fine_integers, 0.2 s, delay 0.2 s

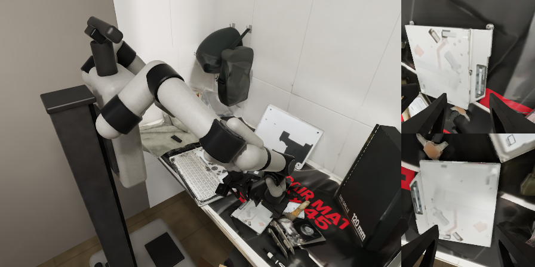R 332 -400 62, 1 22 -98, 22 -95 -21, 59. L 313 -306 56, 9 -41 -91, -20 89 -41, 44. Camera -199 -740 802, 48 67 -56, 81 -58 0
33226,-39962,6192,-29067,-3276,-523,5911,31265,-30551,5606,-3266,30118,-6549,4415

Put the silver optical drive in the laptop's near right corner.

33213,-40767,4321,-28840,-3402,-2633,6006,31450,-31186,3851,-3195,30118,-6732,4478
